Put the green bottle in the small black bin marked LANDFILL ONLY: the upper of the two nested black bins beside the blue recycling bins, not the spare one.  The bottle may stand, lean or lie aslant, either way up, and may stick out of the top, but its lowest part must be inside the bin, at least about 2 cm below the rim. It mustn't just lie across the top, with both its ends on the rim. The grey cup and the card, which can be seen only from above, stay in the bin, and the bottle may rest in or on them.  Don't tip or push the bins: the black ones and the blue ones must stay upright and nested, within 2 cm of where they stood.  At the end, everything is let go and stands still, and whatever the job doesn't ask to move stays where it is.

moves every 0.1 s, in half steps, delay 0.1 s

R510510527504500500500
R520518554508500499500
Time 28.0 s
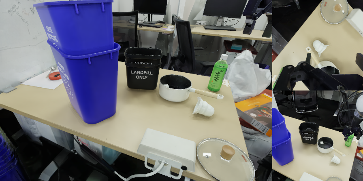C533 R592529369489599488406485468088e649443270

R525522564508500499500
R534528579510498497500
R537528589512498497500
R538528601514498497500
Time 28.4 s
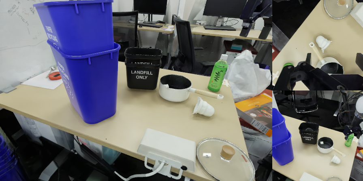C533 R596533377488599492406486468088e647443273

R532520583510498497500
R534520585510498497500
R533520591512496495500
R539524599514496495500
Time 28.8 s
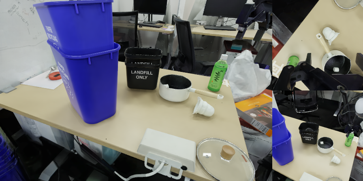C533 R600537388489599497406488467088e644442279

R532520583512496495500
R534522585512498495500
R535522591512498495500
R539524599514498495500
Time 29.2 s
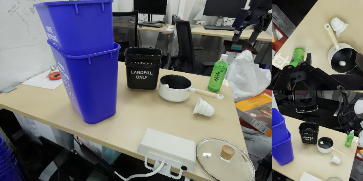C533 R604541400490599504406492467088e641443286

R534520583510496497500
R534524585510496497500
R531526589512498497500
R533528599512498499500
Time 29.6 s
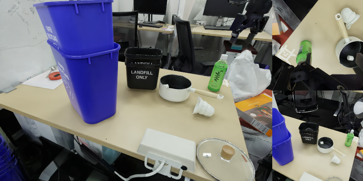C533 R608545409492599508406495466088e638443292

R526524582510498499500
R524530584510498499500
R522532586510498499500
R522534586510498501500
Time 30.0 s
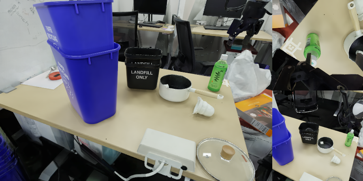C533 R612550421493599513406498465088e634446300

R522532580510498501500
R519530572508498501500
R516526559508498501500
R510520551506498500500
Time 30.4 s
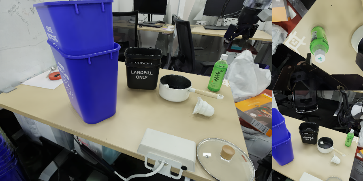C533 R615555428493599516406499465088e632448306

R509516543
R507512539
R507510537
R507508535506498502500
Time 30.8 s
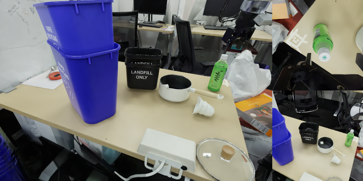C533 R616558431493598516406500465088e630449310

R506508533506498502500
R506508531506498500500
R504504526
R502500522
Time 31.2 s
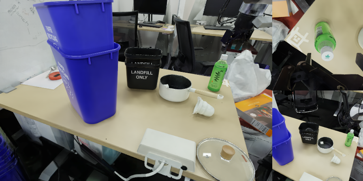C533 R616560433494598518406500465088e629450312

R502498520
R503496518
R503494516
R503496514
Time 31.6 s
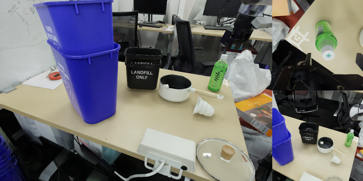C533 R616560435493598519407501464088e629451313

R501498510
R500500506
hold
hold
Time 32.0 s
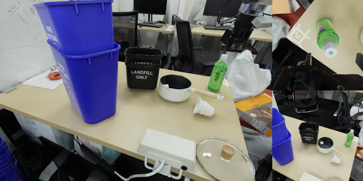C533 R617560436493598519407500464088e629451313

hold
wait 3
R498510502
R498520506
R495530510
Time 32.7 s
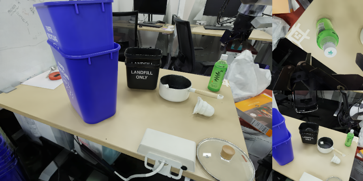C533 R616560436493598519407500464088e629452314

R497534512
R497534512
R497530512
R497520510
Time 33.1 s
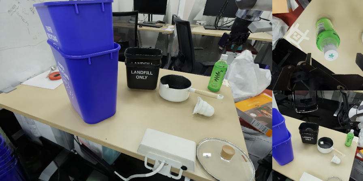C533 R616566437493598519407500464088e627453317

R497516508
R497516508
R500512506
R500512504
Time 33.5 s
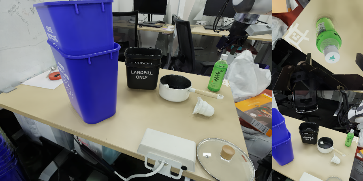C533 R615568438493598519407500464088e627454318

R500512504
R500512504
R498512504
R498510504
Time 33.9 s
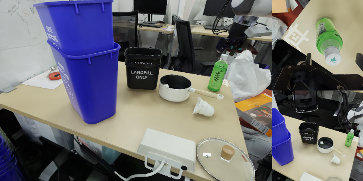C533 R615569438493598519407500464088e626455319

R498508504
R500504504500500500460
R500502502500500500460
R500502502500500500460
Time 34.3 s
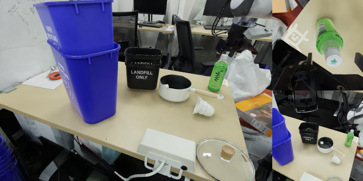C533 R615570439493598519407500464075e626455320

R500500502500500500460
R500500502500500500460
R500500500500500500460
R500500500500500500460
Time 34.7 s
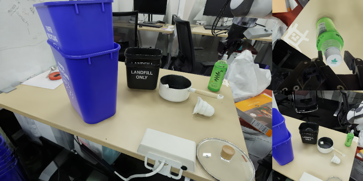C533 R615570439493598519407500464039e626455320

R500500500500500500460
R500500500500500500469
R500500500500500500470
R500500500500500500470
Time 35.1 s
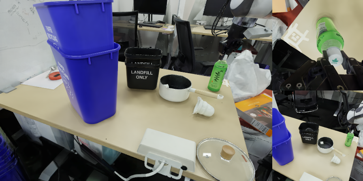C533 R615570439493598519407500464030e626455320

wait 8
R492468499500500502490
R484434499502500504490
R470392496502500506490
R461360485499500508490
R448342476499500512490
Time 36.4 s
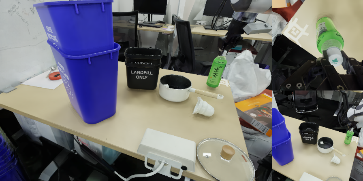C533 R611558442489597522407498463030e627453316

R438338471499502512490
R426350468499502514490
R416364470499504514490
R402382472499504516490
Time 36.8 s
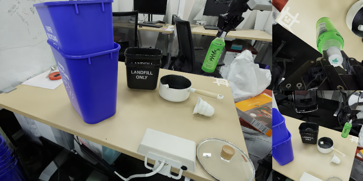C533 R602538441482595524408493462030e629450310

R392394474498504520490
R380406475500504522490
R375414476500504522490
R385430477498504520490
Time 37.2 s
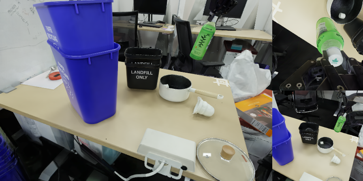C533 R584523440472592527409484462030e629448307

R397442478499504518490
R409450481499504516490
R439466483497504512490
R439468487499504512490
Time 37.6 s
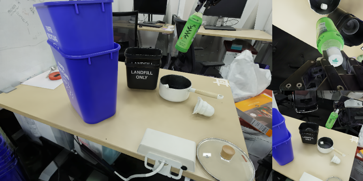C533 R568514438463589528411475461030e627448306

R431470491499504512490
R416468494501504514490
R432476497501504510490
R426482498501504512490
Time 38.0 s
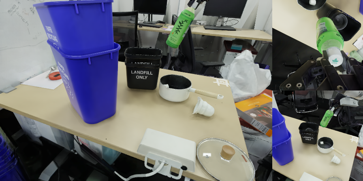C533 R558510437458586529413471461030e626448306

R422484500501504512490
R410484501501506514490
R430488501501506510490
R432510501501504512490
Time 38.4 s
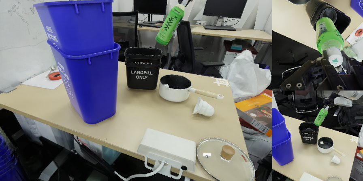C533 R547508437453583530415466460030e623449307

R432530501501504514490
R440538501501504512490
R460562499501502508490
R480578494
